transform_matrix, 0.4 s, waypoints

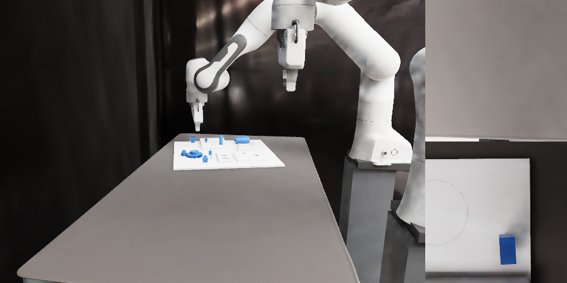R 665 -415 76, 0 0 -100, 24 -97 0, 26. L 331 255 315, 1 -2 -100, 3 -100 2, 78. Camera 381 1052 374, 14 -96 -23, -99 -15 0
right matrix: 0.971 0.237 -0.004 0.665 0.237 -0.971 -0.002 -0.415 -0.004 0.001 -1.000 0.076; gripper: 0.026
left matrix: 1.000 0.028 0.011 0.331 0.028 -0.999 -0.016 0.255 0.011 0.016 -1.000 0.315; gripper: 0.078

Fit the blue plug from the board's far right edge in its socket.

right matrix: 0.971 0.238 -0.005 0.665 0.238 -0.971 0.000 -0.426 -0.005 -0.001 -1.000 0.076; gripper: 0.028
